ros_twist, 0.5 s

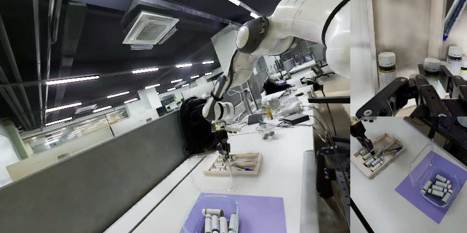R 589 -241 38, -4 37 -93, -6 93 37, 23. Camera 138 466 434, 71 -70 -6, -67 -64 -38

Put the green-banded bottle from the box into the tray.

twist: {linear: {x: 0.000, y: 0.000, z: 0.001}, angular: {x: 0.00, y: 0.01, z: 0.01}}
gripper: {position: 0.033}
